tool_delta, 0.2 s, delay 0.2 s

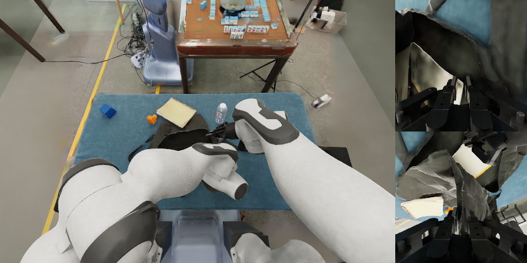R 52 687 275, -73 67 13, -43 -30 -85, 10. L 30 859 198, -37 75 54, 42 66 -62, 12. Camera 890, -1 92 39, 100 1 0

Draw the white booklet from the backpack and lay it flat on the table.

R500500500500500500490 L496488467522500500488
